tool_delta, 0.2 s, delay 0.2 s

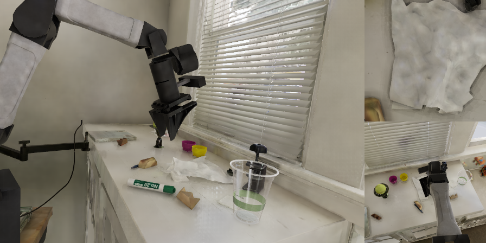R -32 127 632, 34 90 26, 60 1 -80, 48. Camera 248, 1 14 99, 99 -10 0

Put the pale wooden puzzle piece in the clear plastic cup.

R484449497506471479497
